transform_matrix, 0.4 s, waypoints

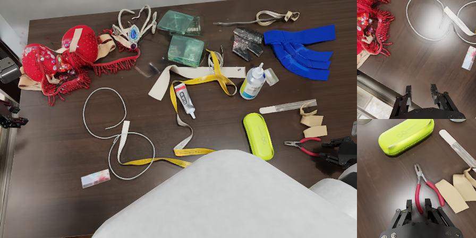R 60 -468 61, 57 40 -72, 57 -82 0, 23. L 551 217 200, 5 -33 -94, -98 -18 1, 35. Camera 100 15 874, 31 -19 -93, -53 -85 0
right matrix: 0.586 0.574 0.572 0.060 0.414 -0.819 0.399 -0.468 0.697 0.003 -0.717 0.061; gripper: 0.023
left matrix: 0.172 -0.984 0.053 0.551 -0.925 -0.179 -0.334 0.217 0.338 0.009 -0.941 0.200; gripper: 0.035

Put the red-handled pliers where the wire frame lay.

right matrix: 0.589 0.569 0.573 0.077 0.409 -0.822 0.396 -0.454 0.697 0.001 -0.717 0.041
left matrix: 0.170 -0.984 0.055 0.551 -0.925 -0.179 -0.334 0.217 0.339 0.006 -0.941 0.201; gripper: 0.036
